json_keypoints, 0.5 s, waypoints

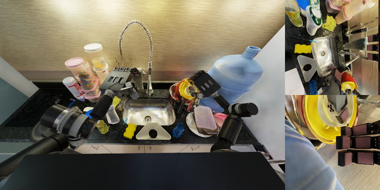R 680 -396 217, 35 82 -45, 87 -11 48, 0, tips -16 93 160, -25 105 134, -23 99 88, -21 118 65. L 496 54 330, 30 -91 -28, -86 -39 32, 117, tips -33 -92 164, 54 -218 212, 49 -244 186, 46 -262 153. Base. Camera 110 2 724, 67 -1 -75, -1 -100 0
{"right": {"points": [637.4, -494.0, 271.1, 671.2, -394.7, 212.0, 688.6, -396.9, 221.7], "thumb": [-16.1, 93.3, 160.2], "index": [-25.0, 104.7, 134.5], "middle": [-23.3, 98.8, 87.9], "ring": [-20.6, 118.4, 64.6]}, "left": {"points": [459.9, 163.2, 363.7, 437.2, 27.3, 352.7, 555.6, 80.3, 308.2], "thumb": [-33.1, -91.8, 163.8], "index": [54.2, -218.2, 211.9], "middle": [49.1, -244.2, 186.2], "ring": [46.2, -261.5, 153.4]}, "base": [0.0, 0.0, 0.000]}

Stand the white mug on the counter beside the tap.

{"right": {"points": [629.2, -497.7, 313.3, 663.3, -398.5, 254.1, 680.6, -400.7, 263.8], "thumb": [-16.1, 93.3, 160.3], "index": [-25.0, 104.9, 134.6], "middle": [-23.0, 98.8, 87.9], "ring": [-20.3, 118.3, 64.5]}, "left": {"points": [460.0, 162.9, 363.9, 437.3, 27.0, 352.7, 555.7, 80.2, 308.2], "thumb": [-33.4, -91.6, 163.9], "index": [54.3, -218.3, 212.0], "middle": [49.0, -244.3, 186.2], "ring": [46.3, -261.6, 153.5]}}
